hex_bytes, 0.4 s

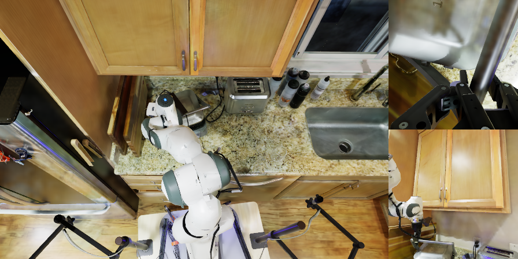R -160 1207 681, -12 97 22, 58 25 -78, 25. Camera 1438, 0 88 47, 100 0 0

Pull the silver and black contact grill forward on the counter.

83C8B07DD7E580375CFF6
